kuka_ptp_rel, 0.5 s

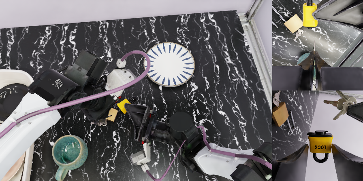R joints 34 94 25 55 -31 -102, 310 -26 140, 40 89 -21, 0 22 97, 47. L joints -39 104 98 -62 14 16, 291 43 187, 14 -41 -90, -85 -52 10, 3. Camera 55 -33 847, 41 -2 -91, -9 -100 -1

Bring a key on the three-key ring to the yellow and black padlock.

R: PTP_REL {A1 0.06, A2 0.28, A3 -0.07, A4 0.13, A5 0.21, A6 0.01}
R: GRIP(0.4)
L: PTP_REL {A1 0.38, A2 2.37, A3 2.69, A4 -0.55, A5 0.13, A6 0.33}
L: GRIP(0.0)
